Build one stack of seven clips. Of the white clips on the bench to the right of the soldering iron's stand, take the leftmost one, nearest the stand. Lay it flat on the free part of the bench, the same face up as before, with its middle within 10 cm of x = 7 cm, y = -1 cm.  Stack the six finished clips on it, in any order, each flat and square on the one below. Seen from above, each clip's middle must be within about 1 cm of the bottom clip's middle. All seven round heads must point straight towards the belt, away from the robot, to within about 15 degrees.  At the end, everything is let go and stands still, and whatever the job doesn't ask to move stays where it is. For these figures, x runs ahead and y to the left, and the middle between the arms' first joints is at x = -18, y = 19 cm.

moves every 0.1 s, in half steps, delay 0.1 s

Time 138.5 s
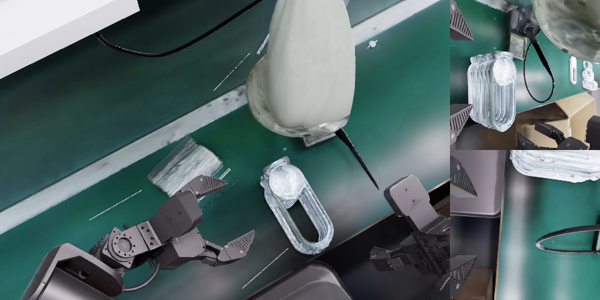C574 R578753279491598518585498553082e640665221 L509727291566564539547505412086e420704201

hold
hold
hold
hold
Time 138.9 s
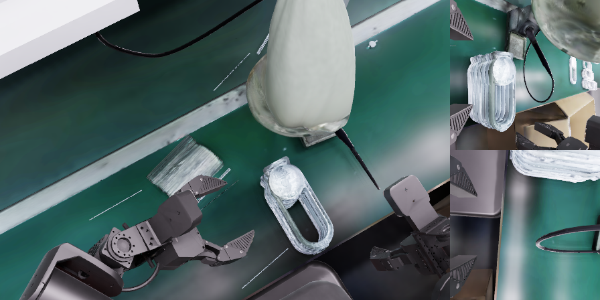C574 R578753279491598518585498553082e640665221 L509727291566564539547505412086e420704201

hold
hold
hold
hold
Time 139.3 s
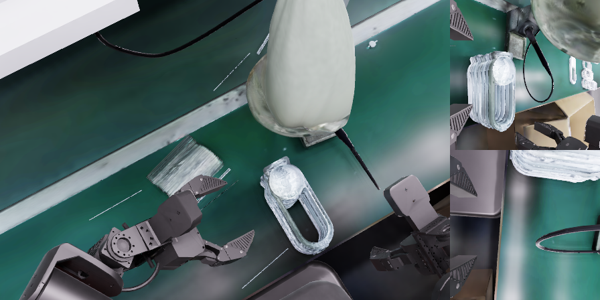C574 R578753279491598518585498553082e640665221 L509727291566564539547505412086e420704201

hold
hold
hold
hold
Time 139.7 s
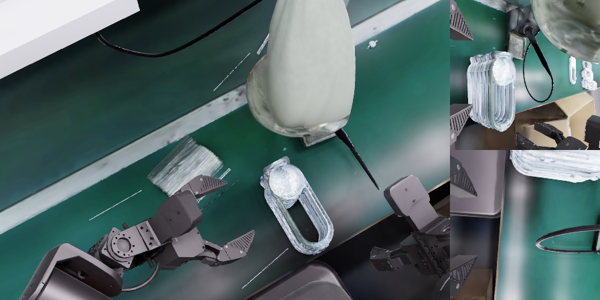C574 R578753279491598518585498553082e640665221 L509727291566564539547505412086e420704201

done
